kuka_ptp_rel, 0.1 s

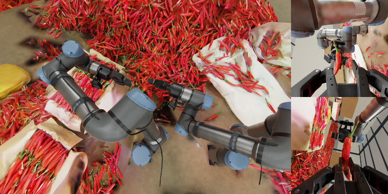R joints -27 -100 -122 42 97 -105, 381 236 431, 35 94 0, -22 8 97, 18. L joints -42 -110 -75 -170 70 269, 370 346 419, -37 -93 -9, 6 7 -100, 42. Camera 90 238 1050, 31 3 -95, 4 -100 -2

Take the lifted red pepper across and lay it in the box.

R: GRIP(17.4)
L: PTP_REL {A1 -0.84, A2 1.47, A3 -1.74, A4 0.27, A5 -0.83, A6 -0.09}
L: GRIP(42.3)
